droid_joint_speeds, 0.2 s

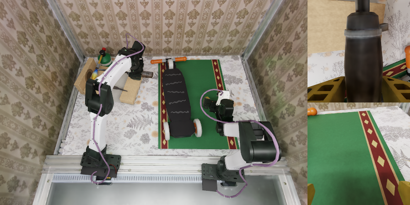R joints 5 89 20 43 5 4, 377 -287 82, 90 -1 -43, -2 -100 -1, 93. L joints -18 124 114 -60 -6 -102, 484 169 135, 36 0 -93, 93 -8 36, 37. Camera -149 -9 938, 48 7 -87, 10 -99 -3

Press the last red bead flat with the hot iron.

[0.00, 0.00, 0.00, 0.00, 0.00, 0.00, 0.00, 0.19, 0.17, -0.02, 0.12, -0.01, -0.03, 1.00]
